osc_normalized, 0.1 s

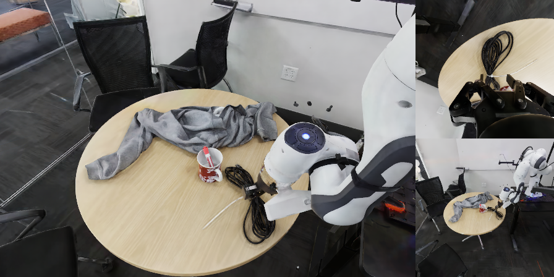R 451 151 103, 16 -18 -97, 75 66 0, 68. Camera 412 578 756, 32 -63 -71, -90 -44 -1

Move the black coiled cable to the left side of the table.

[0.002, -0.022, -0.079, -0.001, 0.003, 0.008, -0.53]
